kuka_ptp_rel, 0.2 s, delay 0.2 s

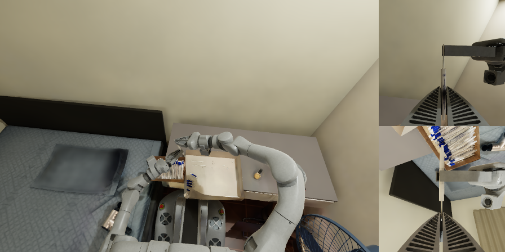R joints 40 -28 -144 -97 -67 -5 -22, 601 121 320, 29 81 -51, -93 37 7, 1. L joints 91 27 2 -96 -56 10 -45, 580 97 242, 66 -73 20, -71 -51 49, 9. Camera -45 3 1295, 62 4 -78, 9 -100 1

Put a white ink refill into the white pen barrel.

R: PTP_REL {A1 -0.14, A2 -0.18, A3 -0.27, A4 -0.21, A5 -0.27, A6 -0.36, A7 0.07}
R: GRIP(0.0)
L: GRIP(3.0)
